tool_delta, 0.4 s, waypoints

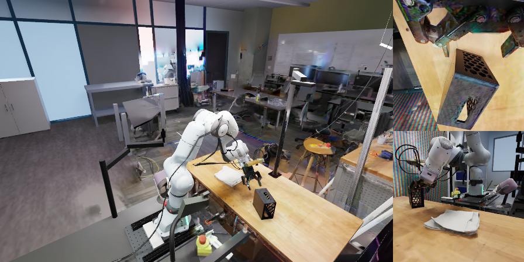R 405 892 1057, 31 70 -64, 90 0 44, 89. Camera 1000, 0 40 92, 100 0 0

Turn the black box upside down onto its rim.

R482494512499501500500
